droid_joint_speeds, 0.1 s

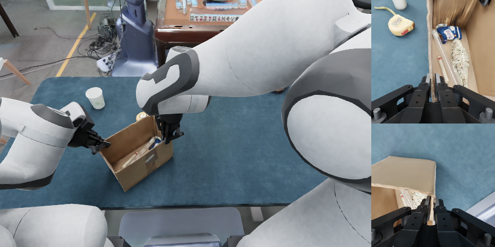R joints 25 -1 9 -143 23 137 20, 350 38 148, -17 19 -97, -75 -66 0, 5. L joints 4 -27 5 -174 -59 149 68, 334 249 145, 32 -43 -85, -80 -60 0, 6. Camera -85 -18 779, 62 -2 -78, -1 -100 2

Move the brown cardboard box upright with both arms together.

[0.00, 0.00, 0.00, 0.00, 0.00, 0.00, 0.00, 1.00, 0.02, -0.05, -0.03, 0.00, 0.06, -0.04, -0.09, 1.00]
